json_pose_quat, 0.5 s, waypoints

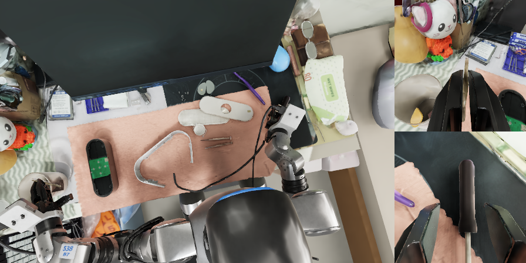R 217 -235 29, 61 -45 -65, -60 -80 -1, 43. L 168 440 201, 85 34 -40, 37 -93 1, 5. Camera 165 55 750, 8 -2 -100, -22 -98 0
{"right": {"position": [0.217, -0.235, 0.029], "rotation": [0.127, 0.862, -0.288, 0.397], "gripper": 0.043}, "left": {"position": [0.168, 0.440, 0.201], "rotation": [0.101, -0.821, -0.161, -0.539], "gripper": 0.005}}

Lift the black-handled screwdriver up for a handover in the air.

{"right": {"position": [0.211, -0.238, 0.002], "rotation": [0.126, 0.865, -0.280, 0.396], "gripper": 0.042}, "left": {"position": [0.169, 0.523, 0.177], "rotation": [0.068, -0.833, -0.112, -0.538], "gripper": 0.000}}
